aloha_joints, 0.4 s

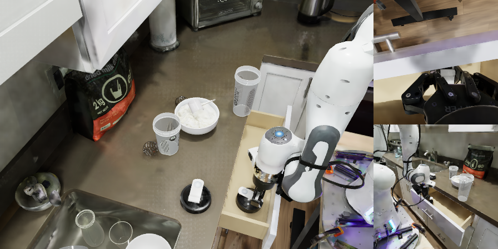R joints 19 20 -1 -159 18 180 11, 345 88 -128, 0 0 -100, 16 99 0, 44. Camera 402 688 836, 23 -65 -72, -94 -33 0
[0.332, 0.354, -0.009, -2.781, 0.319, 3.148, 0.185, 0.50]

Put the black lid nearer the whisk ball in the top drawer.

[0.330, 0.363, -0.011, -2.772, 0.335, 3.151, 0.175, 0.04]
